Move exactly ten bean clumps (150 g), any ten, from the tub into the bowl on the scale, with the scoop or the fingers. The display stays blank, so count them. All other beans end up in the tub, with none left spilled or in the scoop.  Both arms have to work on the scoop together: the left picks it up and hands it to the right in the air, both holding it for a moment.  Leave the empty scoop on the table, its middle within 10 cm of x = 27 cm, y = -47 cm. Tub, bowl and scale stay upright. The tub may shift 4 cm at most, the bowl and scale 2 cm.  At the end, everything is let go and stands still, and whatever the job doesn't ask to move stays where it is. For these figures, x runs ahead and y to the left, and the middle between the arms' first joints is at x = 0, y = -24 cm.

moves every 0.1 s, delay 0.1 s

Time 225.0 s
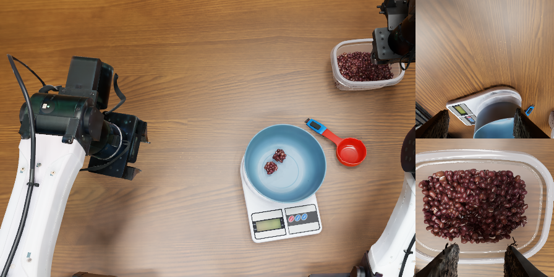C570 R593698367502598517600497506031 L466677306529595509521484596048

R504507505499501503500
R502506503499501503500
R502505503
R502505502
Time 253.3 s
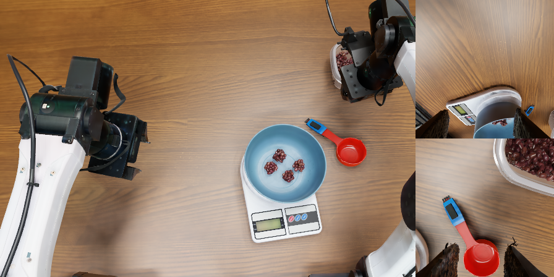C570 R574694346499599512597498525031 L466677306529595509521484596048

R530513534502511501500
R529514534501511501500
R528514532501510501500
R525514527500509502500
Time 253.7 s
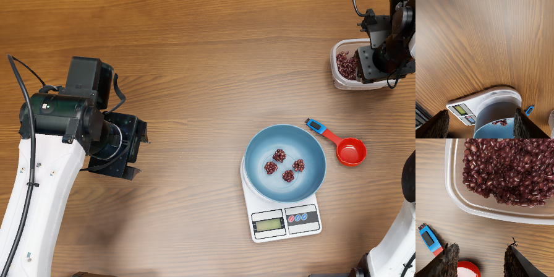C570 R583695357500599516599498513031 L466677306529595509521484596048

R521514521499508502500
R513512514499506502500
R510512511498505502500
R509512511498504502500
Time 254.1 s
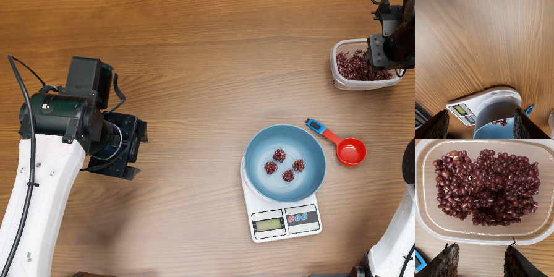C570 R588696362500598517600498507031 L466677306529595509521484596048

R511513512499504502500
R511514510498504501500
R510513508498504501500
R509513508498503501500
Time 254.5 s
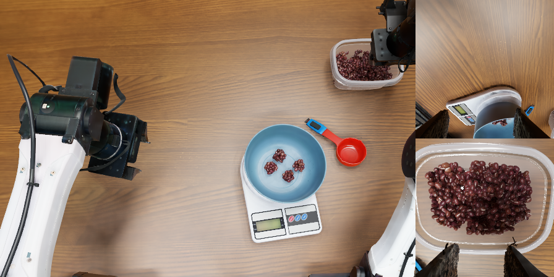C570 R591697366501598518600499504031 L466677306529595509521484596048

R510513508498503501500
R510514507498503501500
R508513505498503501500
R506513503497502501500
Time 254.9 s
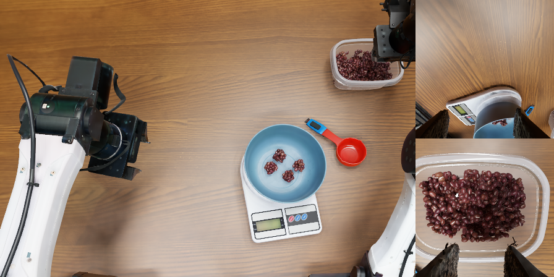C570 R592697367501598519600499502031 L466677306529595509521484596048

R505512503497501501500
R504513502497501501500
R504513502
R504513501
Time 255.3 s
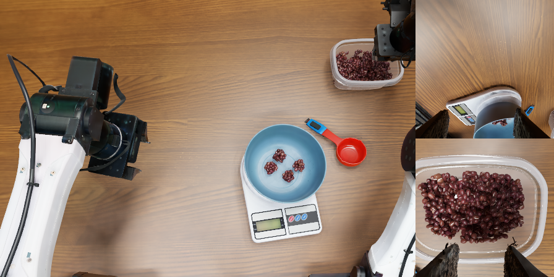C570 R593697368501598519600499501031 L466677306529595509521484596048

R504511500
R502506500
hold
hold
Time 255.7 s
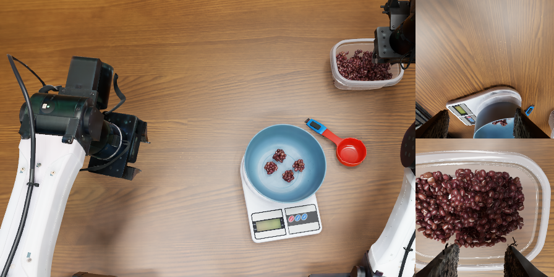C570 R594700368501599516600499500031 L466677306529595509521484596048

hold
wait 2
R495508507499505501500
R490515515498510501500
R485522520496514502500
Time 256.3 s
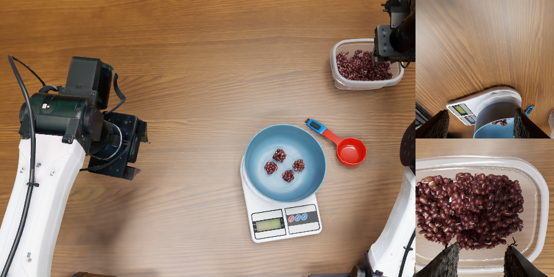C570 R594701370500599516600500496031 L466677306529595509521484596048

R482525521495515501500
R481523522496516501500
R484520522497516500500
R490513516499513499500
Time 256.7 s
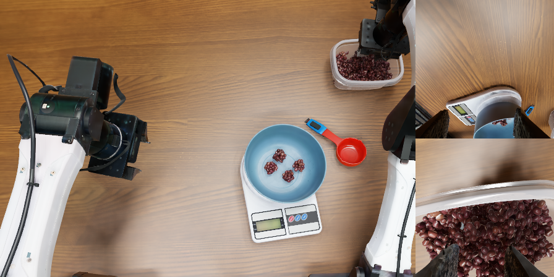C570 R588709376498600509598503482031 L466677306529595509521484596048

R495513508499508498500
R499513500498504498500
R500513498497502498500
R500516496496501498500
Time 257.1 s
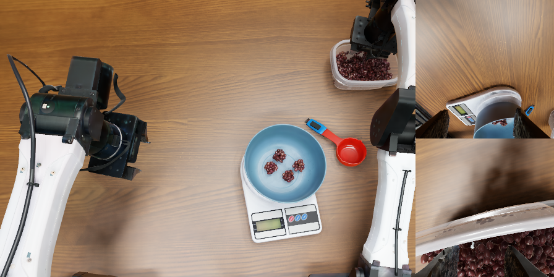C570 R587713379498600509597504475031 L466677306529595509521484596048

R500519495495500498500
R500517495495500498500
R499515495496500497500
R500514496497499497500
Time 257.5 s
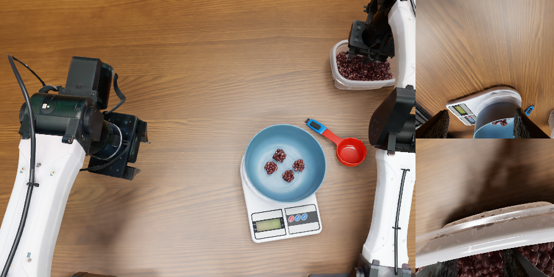C570 R586717377498600505597503474031 L466677306529595509521484596048

R500513495497499497500
R499513494497499497500
R499511495497499497500
R499510495497499497500
